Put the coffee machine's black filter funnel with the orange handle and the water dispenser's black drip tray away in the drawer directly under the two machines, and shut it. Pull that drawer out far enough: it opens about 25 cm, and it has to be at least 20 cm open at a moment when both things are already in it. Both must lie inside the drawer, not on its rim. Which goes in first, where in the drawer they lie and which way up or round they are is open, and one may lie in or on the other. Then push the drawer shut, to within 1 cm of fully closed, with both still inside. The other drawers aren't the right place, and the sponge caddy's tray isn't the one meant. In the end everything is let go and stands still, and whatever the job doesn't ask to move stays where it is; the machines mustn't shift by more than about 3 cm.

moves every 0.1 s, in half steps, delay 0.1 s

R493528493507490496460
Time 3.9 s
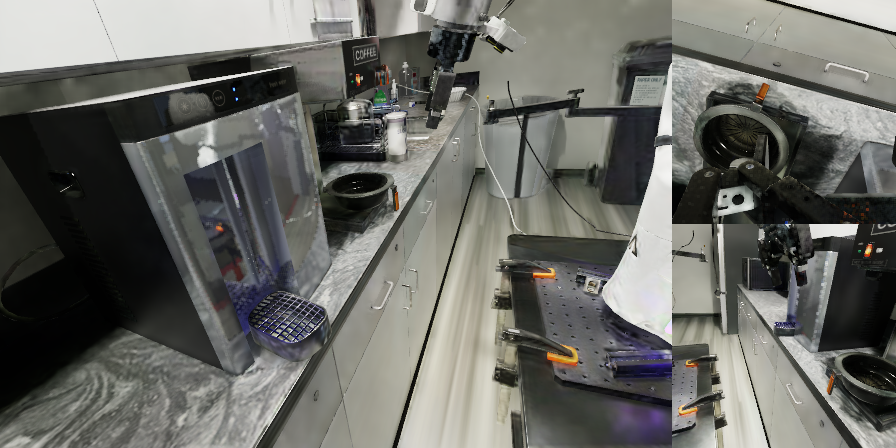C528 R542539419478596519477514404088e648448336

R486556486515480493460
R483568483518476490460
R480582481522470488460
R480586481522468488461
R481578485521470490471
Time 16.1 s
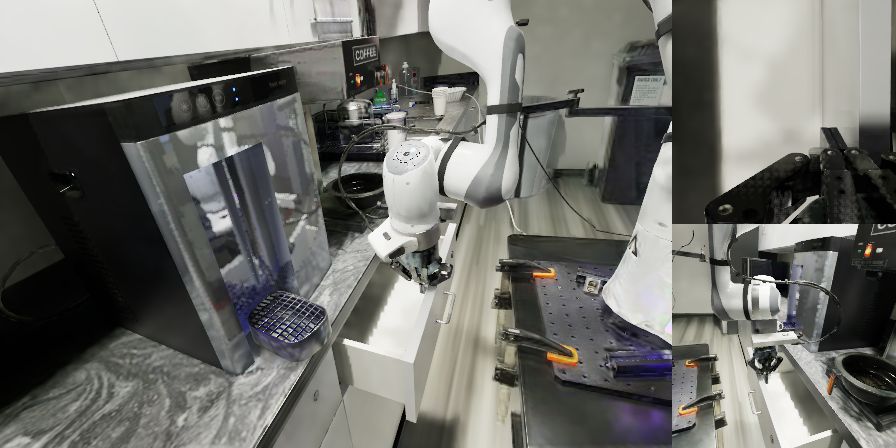C528 R533624393513596524589499455000e573459383

R568486455488496483500
R556486465488498486500
R546484472490498487500
R536482479490498490500
R528482485493498493500
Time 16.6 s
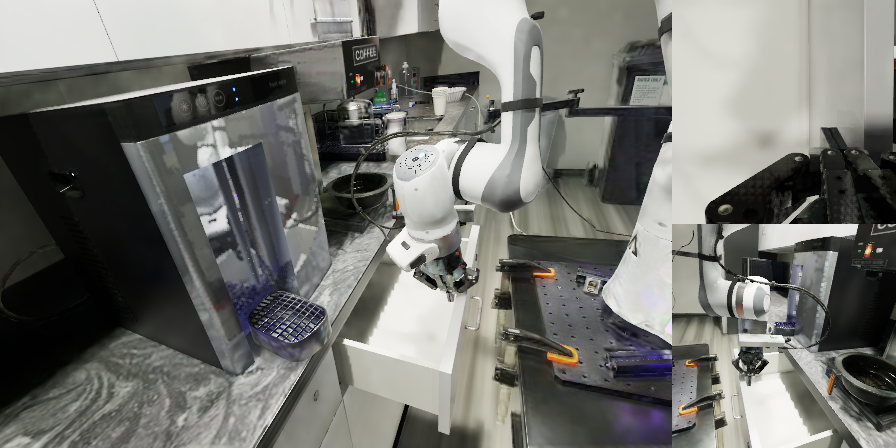C528 R545624385524595519589487456000e574457382

R522484488493498496500
R520484491494498497500
R520484491494498497500
R520484491
R522484491
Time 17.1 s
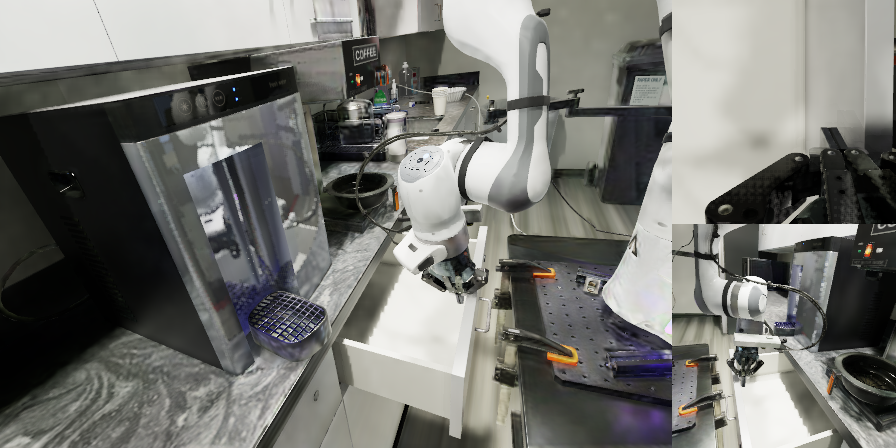C528 R549624383527595518588483456000e575456381

R518484493
R513484495
R507486498
R503486500
R499486501
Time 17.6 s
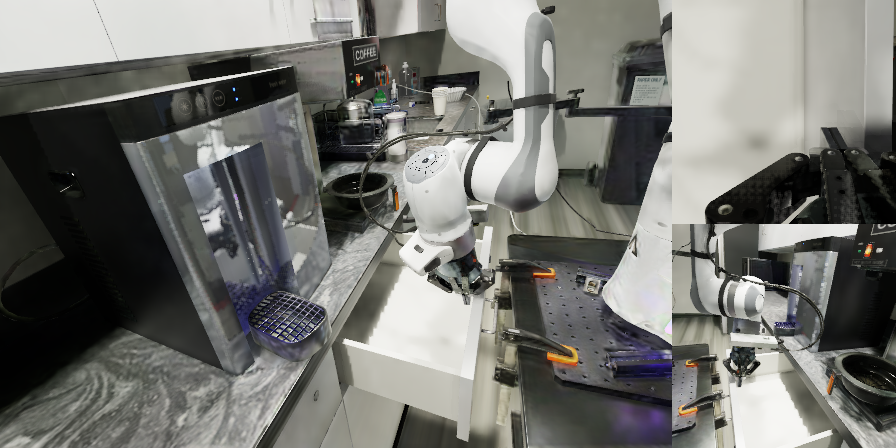C528 R552624382528594518588482457000e576456381

R499486501
R499486501
R499490501
R497494500
R496498496
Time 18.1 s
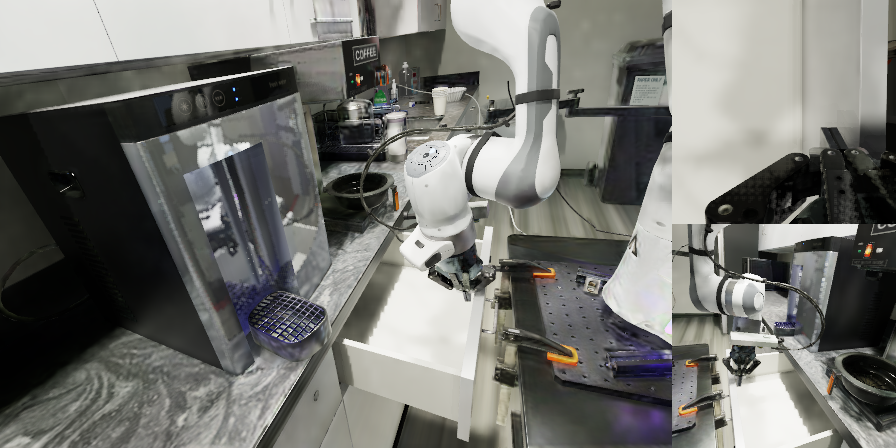C528 R552622383528595517588482457000e577455380

R496502496
R496502496
R496504496
R497504497
R496502499
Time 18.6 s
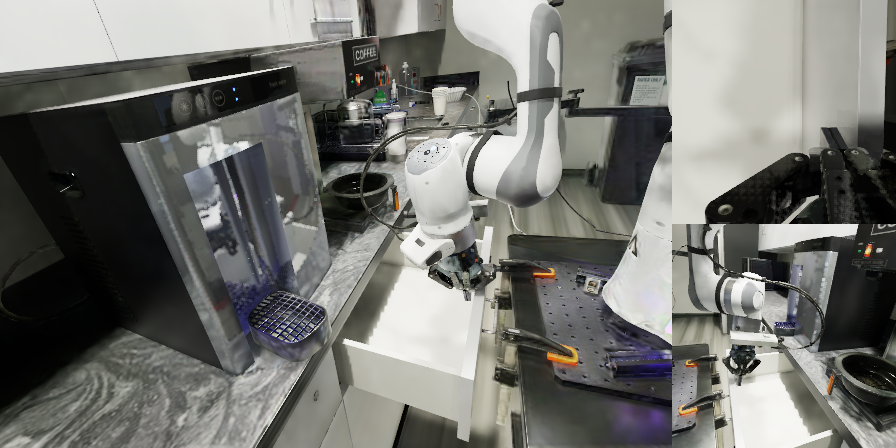C528 R552622382527595516589482457000e578454380

R496502499
R497502500
R497502500
R497502500
R497502500
R497502500
R497502500
R497502500
R497502500
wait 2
R494488503
R490474504
R487460507
R488448516
R486424526520496505500
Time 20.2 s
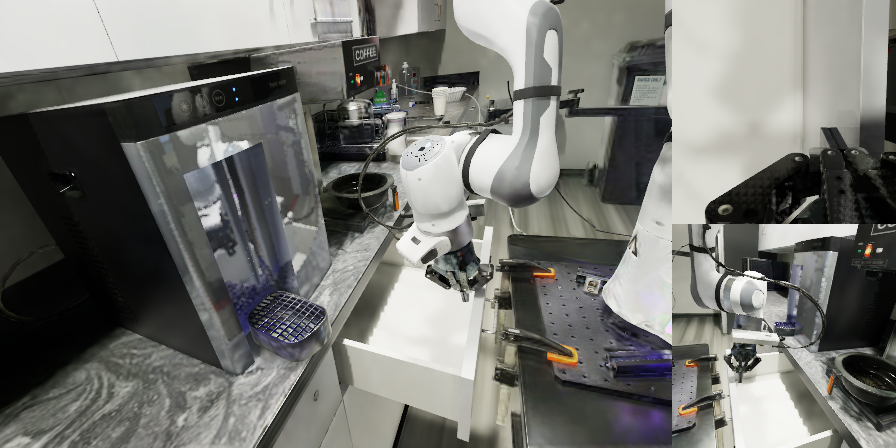C528 R550620381527595513588481457000e579453378

R489404531536496509500
R487384551547496515540
R482370568553498520540
R476366591554500524540
R473366607551500527532
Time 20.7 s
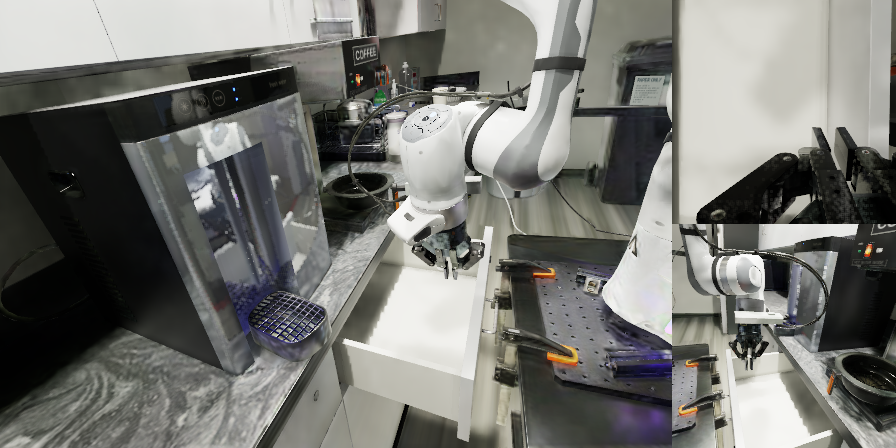C528 R543606386518594527590495458017e588445365

R470372615549504533523
R467380618545506537513
R468400611538512542500
R468420600529516545500
R479448568519514535500
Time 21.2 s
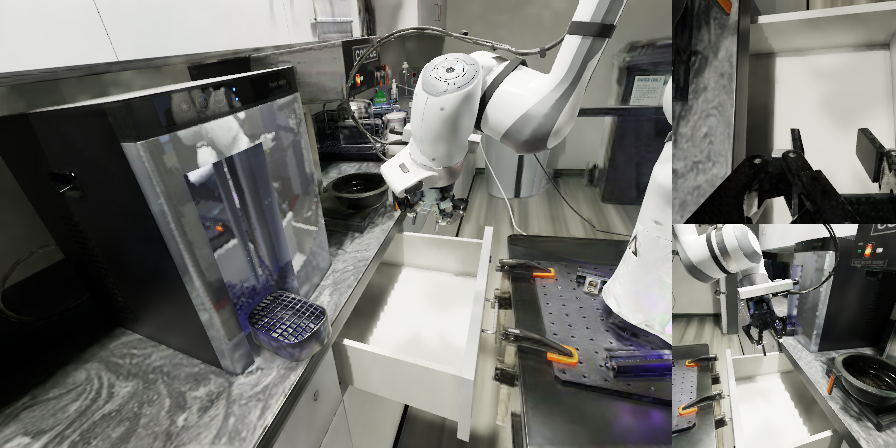C528 R535587406501586550588524458044e601440350

R474462561514516538500
R467470560511518544500
R460472567511522549500
R459478572508524552500
R455482570505524552500
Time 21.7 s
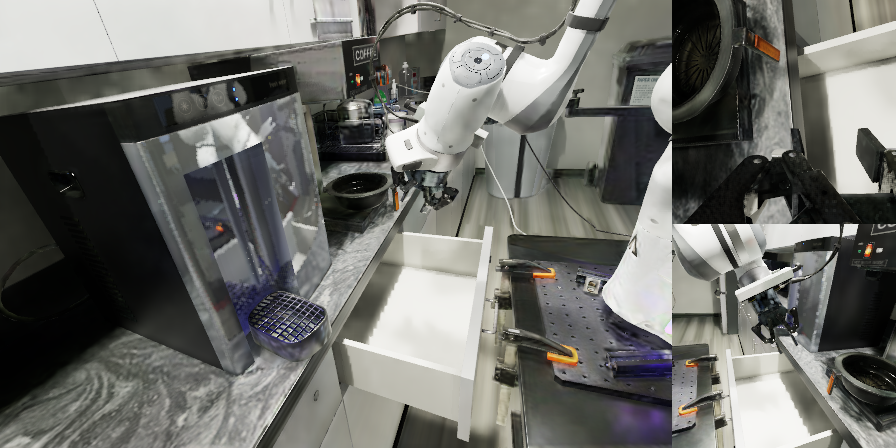C528 R531580417486580559574548453044e602440350

R452486570504524554500
R461492552502516538500
R464492549502516535500
R467490549504514534500
R467488552505514535500
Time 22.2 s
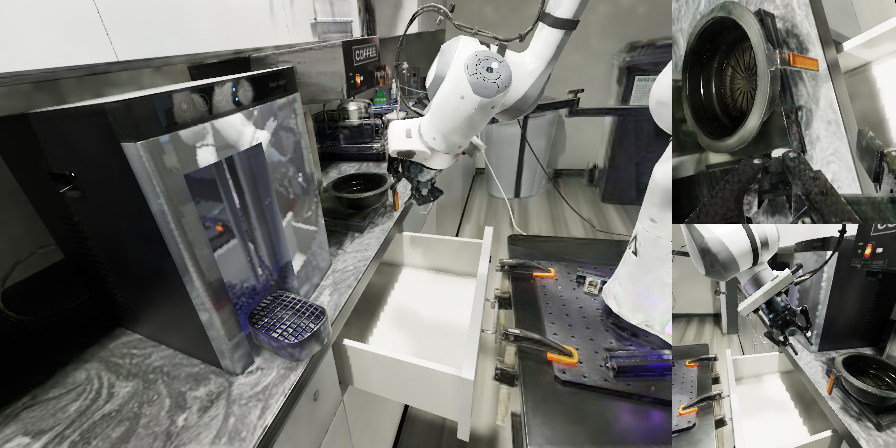C528 R526578426474573563554565447044e600441356

R473490543505512527500
R474490539505510524500
R475490534506508523500
R475488534506508523500
R477488533508508521500
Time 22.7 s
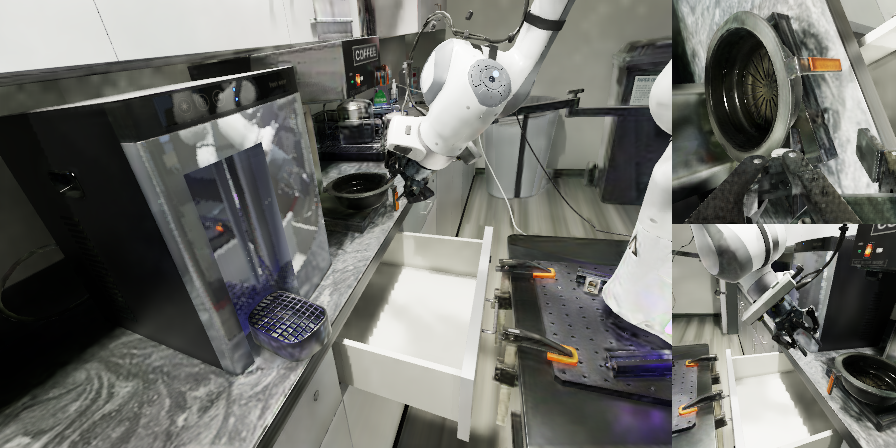C528 R523577431469569565542572444044e598441359

R477488533506506520500
R475488532506506520500
R475488529506506520500
R478490523505504515500
R481490517505502513500
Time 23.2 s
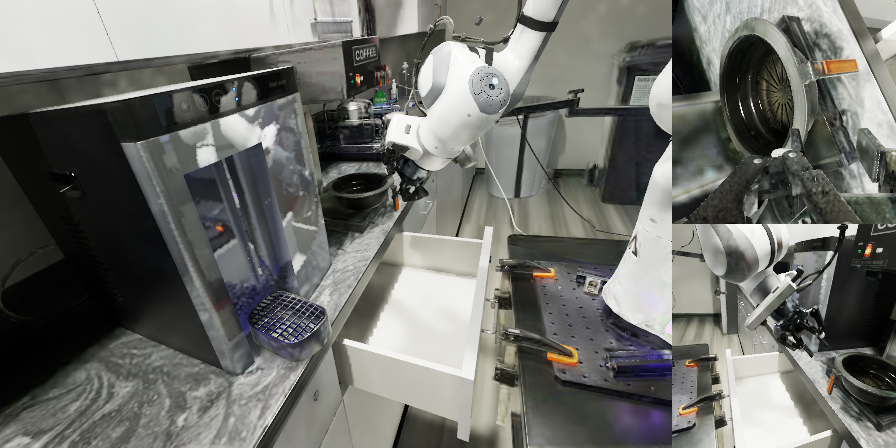C528 R522577434466565568533576444044e598442361

R483490514504500510500
R483490514504500510500
R485490513504500510500
R485490513506500508500
R486492509504500507500
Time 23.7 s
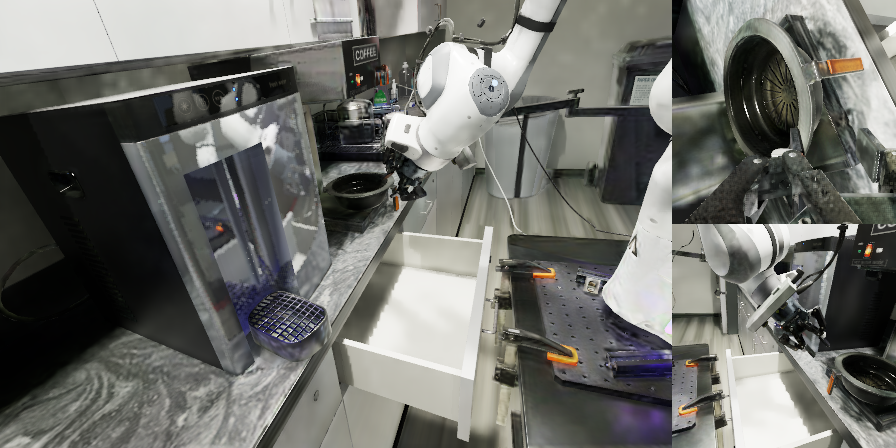C528 R521576436465564568531577444044e597442362

R489496506
R493498502
hold
hold
hold
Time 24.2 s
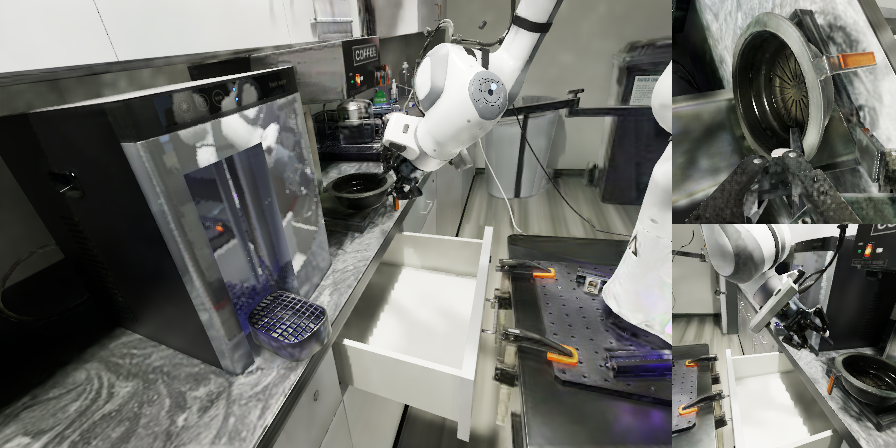C528 R519576436464562569529578445044e597442362

hold
R491518521
R481536543
R480540544
R476552549
R474554550
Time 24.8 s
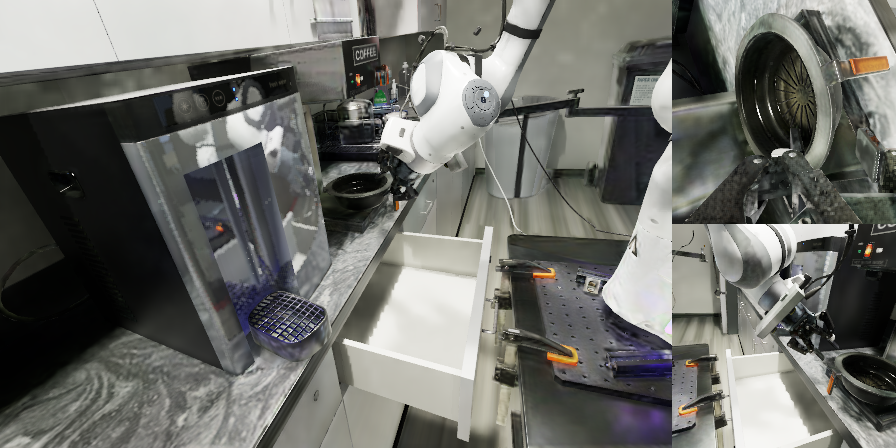C528 R517578441463561570529579446044e594444367

R476550546
R478544540
R486530529
R493518519
R499508510497500500460
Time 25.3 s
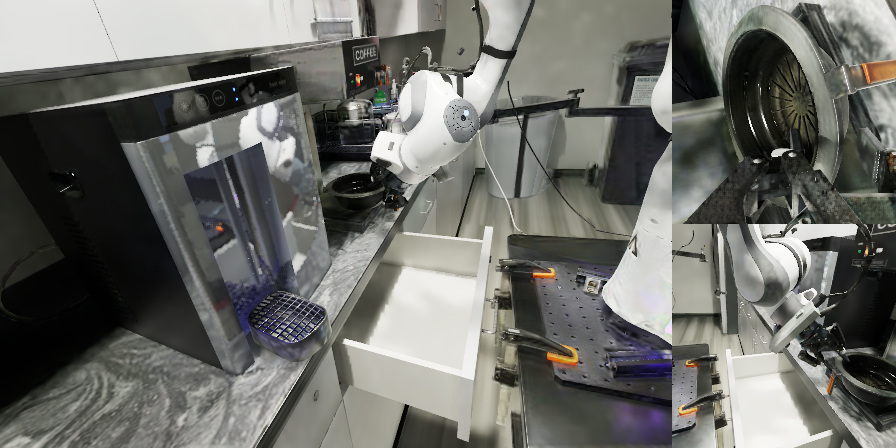C528 R513586448463562570529579446044e589448377

R503502506499500499460
R504498504499500499460
R507498504499500499470
R507500501499500499479
R508504497497500497485
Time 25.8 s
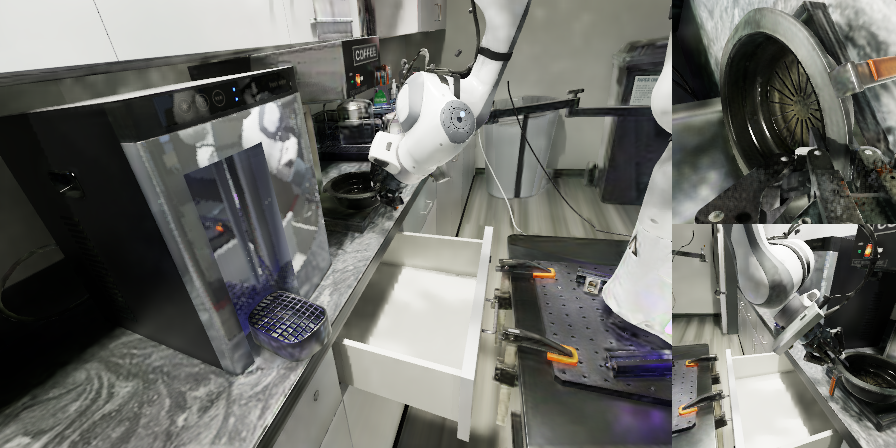C528 R512586449463561570529579446015e588449378

R506504494497500497485
R506504494497500497485
R506504494
R506504494
R506504494
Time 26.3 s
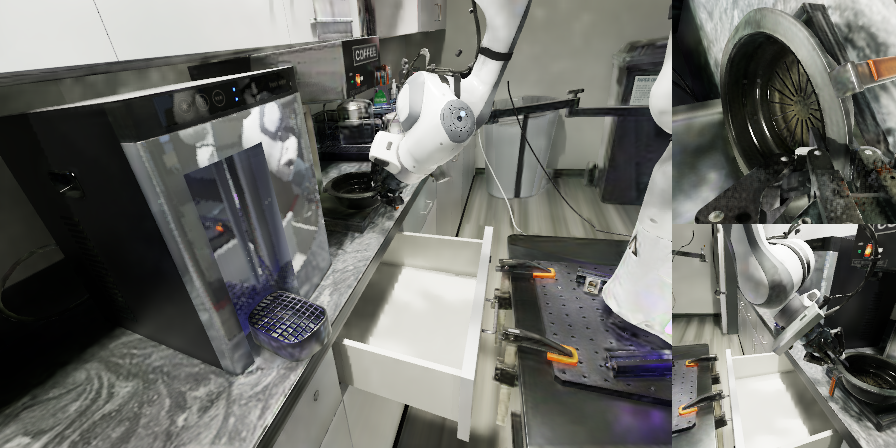C528 R513586449463561570528579446015e588449379

R506504494
R507490493
R510478493
R517456491
R522436491
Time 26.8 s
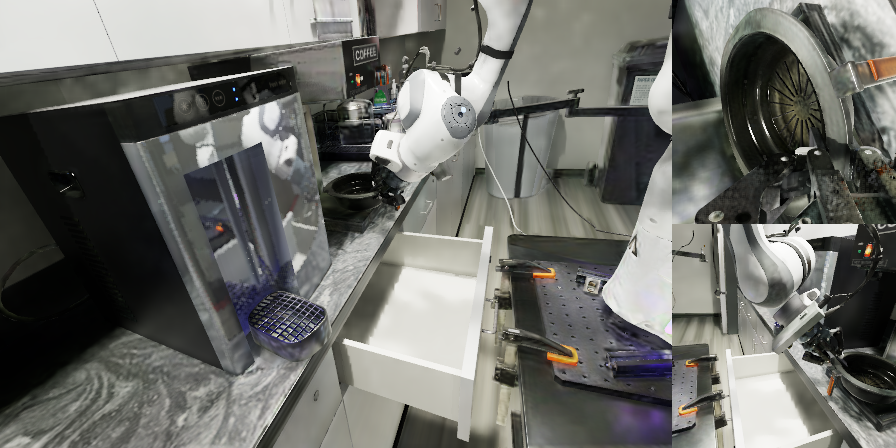C528 R513586448463564568530577444015e589449378

R520438497
R514442503507502504490
R507452507510502504490
R502462510509502505490
R499466510509504505490
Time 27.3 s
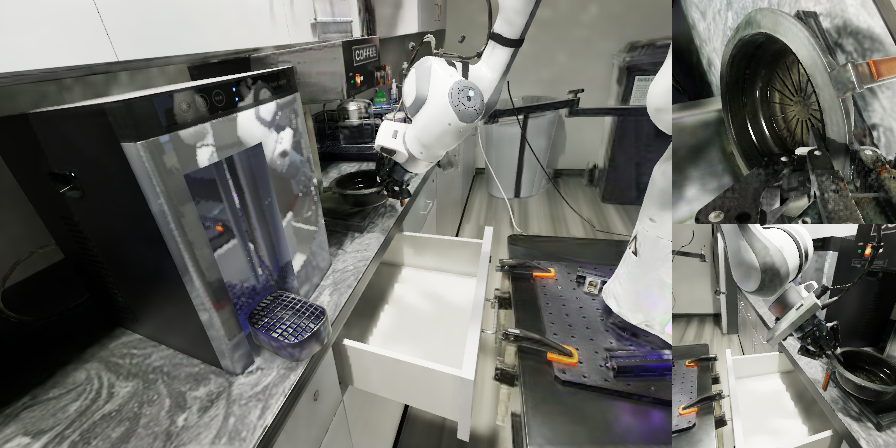C528 R516582446464566566532576443015e592446374

R496466513509504505490
R497470511507504504490
R497476509507504504490
R500486506
R500496503
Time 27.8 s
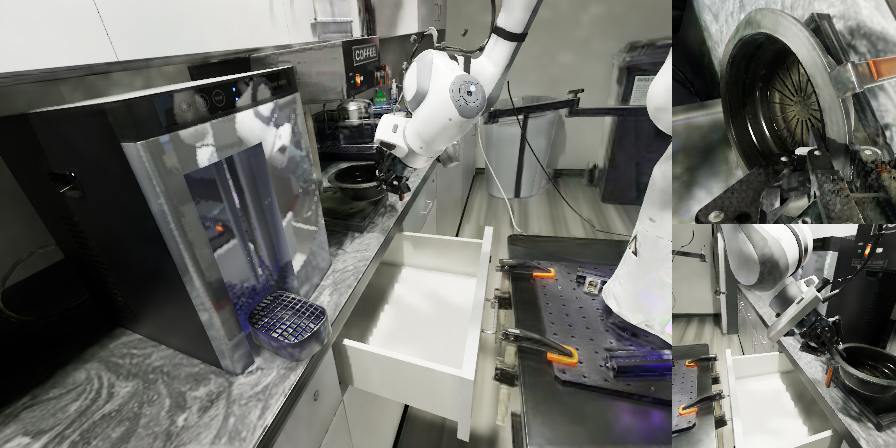C528 R516578447463563568530577444015e593445372

hold
R496504499
R494504497
R494504497
R496504499
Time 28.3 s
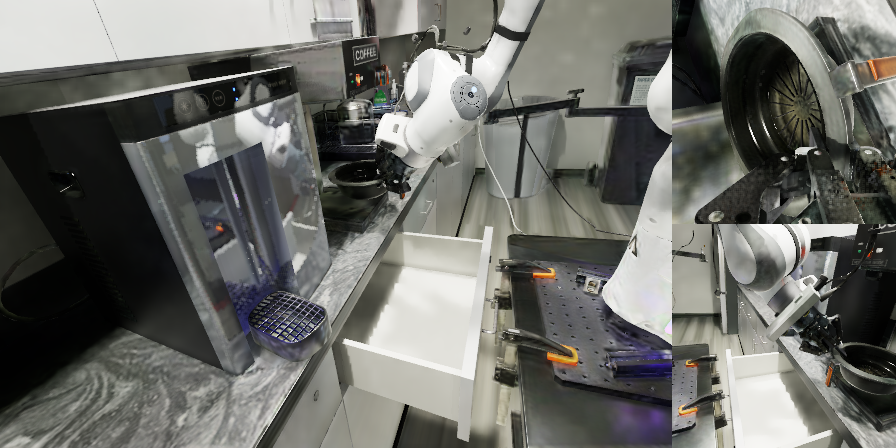C528 R516577447464562570529579446015e594445371

R499504501
R500504503
R500504503
R499504501
R497504500
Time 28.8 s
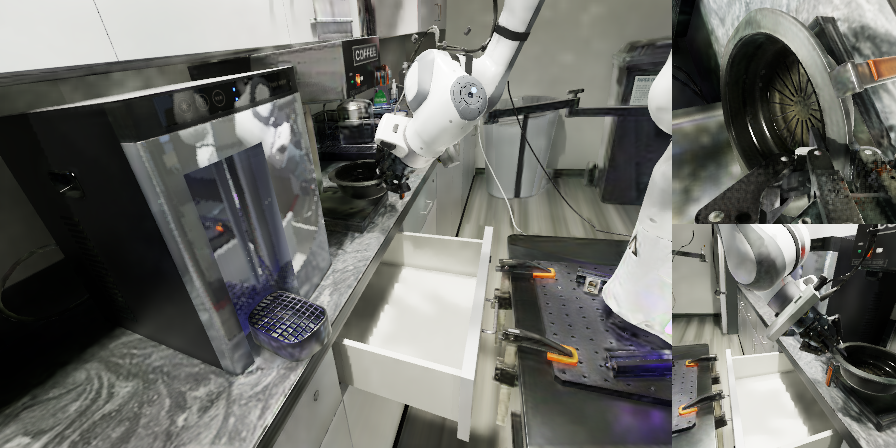C528 R516577447464562570529579445015e594445371

R497504500
R497504500
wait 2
R496498502
R496498502
R496498502
R497498503
hold
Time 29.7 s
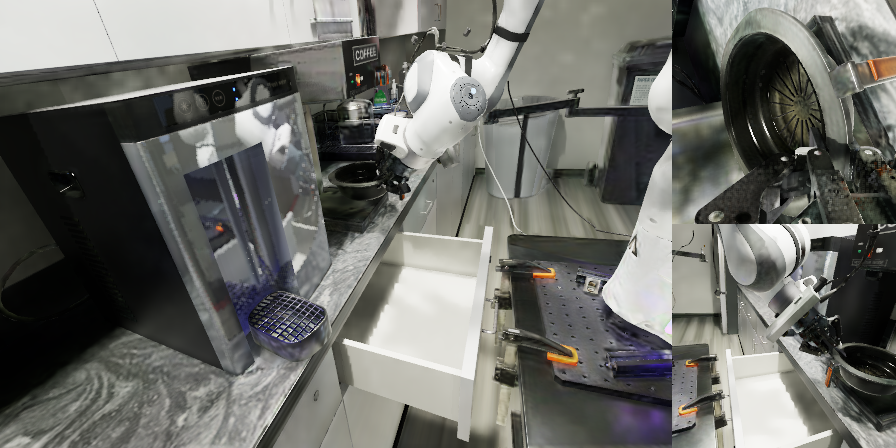C528 R516578447464562570529578445015e593445371

hold
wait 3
R521500478499512499490
R543500455497526500490
R547498451499528499490
R561492436501532496490
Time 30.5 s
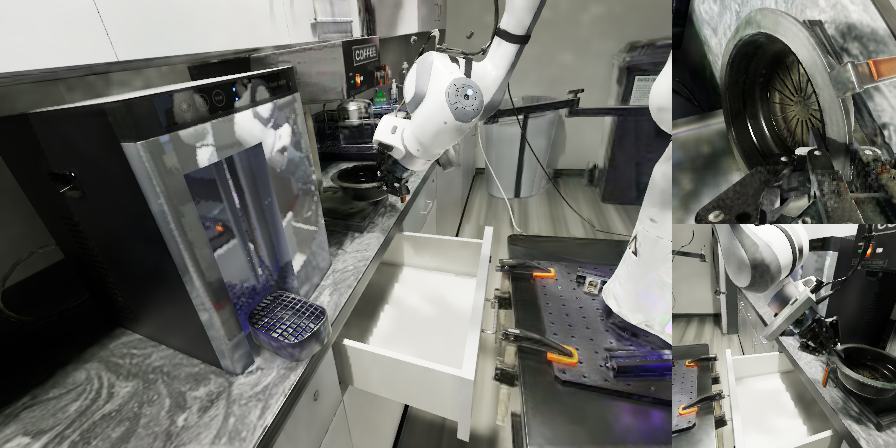C528 R518579445468564570523577441015e593445370

R571484429504538496490
R562480441506530494490
R559480432506532494490
R558480425506538494490
R550482440506530494490
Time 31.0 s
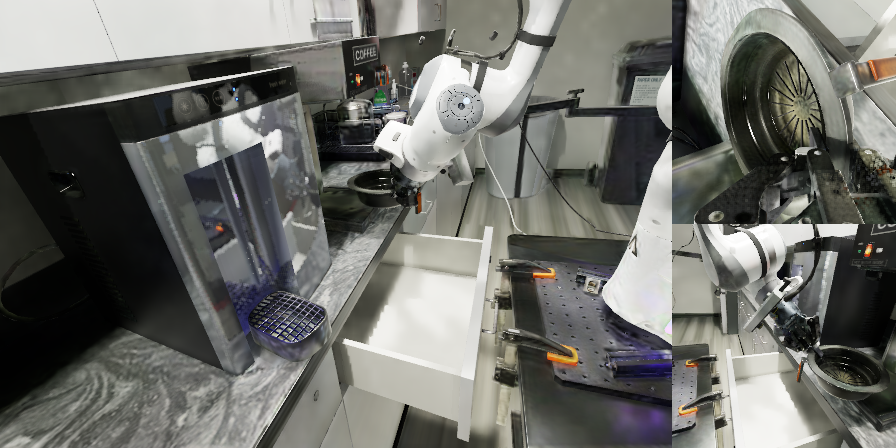C528 R525580434485565575508576435015e594443363

R545484430504530493490
R544488426504536493490
R538488440504528493490
R534490430503532491490
R538490426501538493490
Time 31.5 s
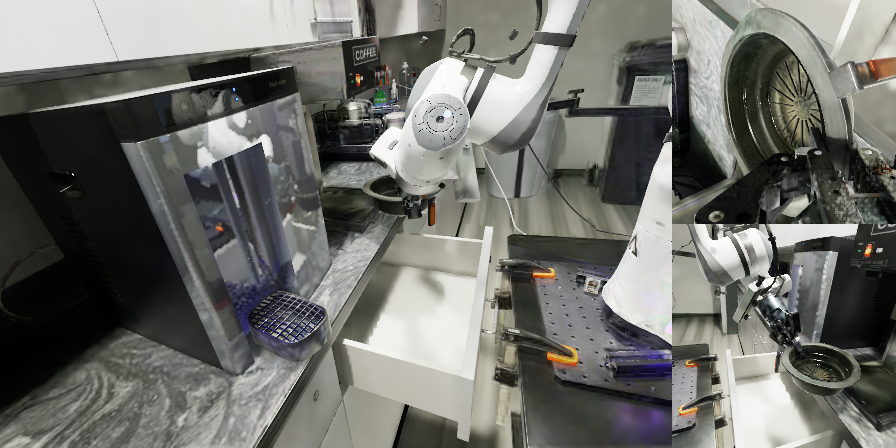C528 R530580421503565576493576435015e594442356

R531490444501528493490
R527500440501530493490
R527512437501538496490
R520542444500538497490
R510572455498532496490
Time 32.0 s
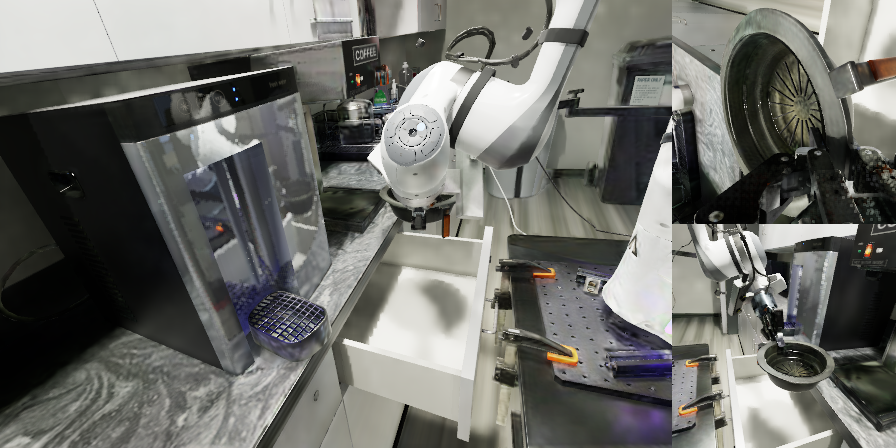C528 R535581409521565573480576439015e592443355

R505580469498526496490
R502594483497522494490
R497600492497518494490
R494590500498512496490
R492594506500508497490
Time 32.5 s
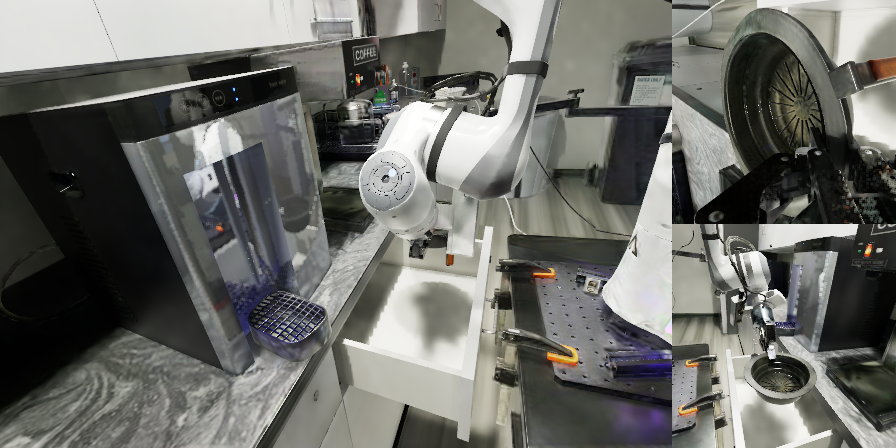C528 R536595403532566569471576441015e578449366

R490596507501506499490
R492584506503506497490
R490588504
R490592504e427576533
R490574504e441562521
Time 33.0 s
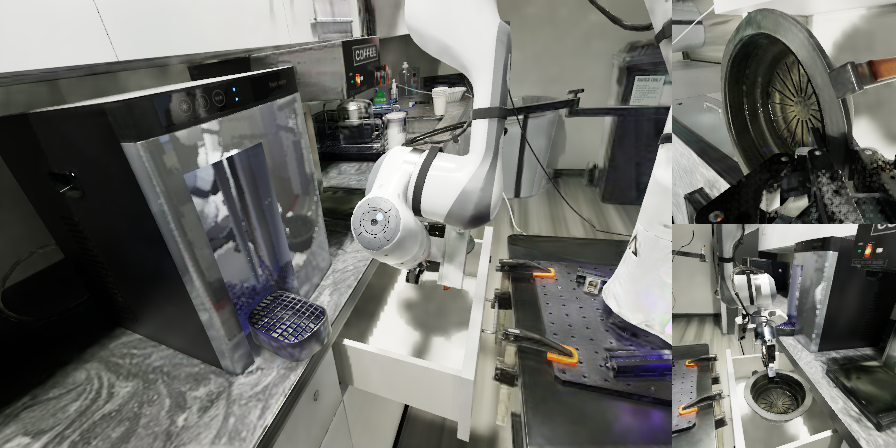C528 R536611404535566566468575442015e566461377

R493580504
R490580504
R493566504
R496564504
R497556503
